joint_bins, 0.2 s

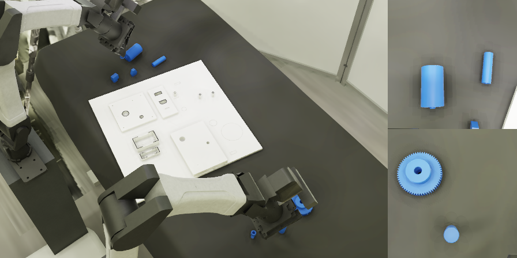R joints -16 98 64 -26 0 0, 363 -356 57, 48 -15 -86, -28 -96 1, 31. L joints 11 99 72 -29 -1 -1, 398 327 86, 54 11 -84, 20 -98 0, 11. Camera -62 -598 1098, 37 45 -81, 78 -63 0

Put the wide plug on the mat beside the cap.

128 128 128 128 128 128 110 136 131 124 134 128 128 0
